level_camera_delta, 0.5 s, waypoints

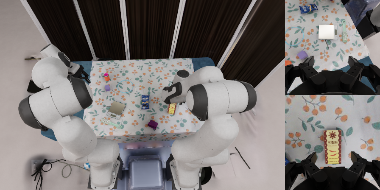R 226 1054 591, 0 100 0, 96 0 -27, 85. L -375 899 614, 40 91 -15, -37 0 -93, 85. Camera 1137, 0 85 53, 100 0 0

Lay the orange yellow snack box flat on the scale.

R498552501500499500501 L500500500499500500500
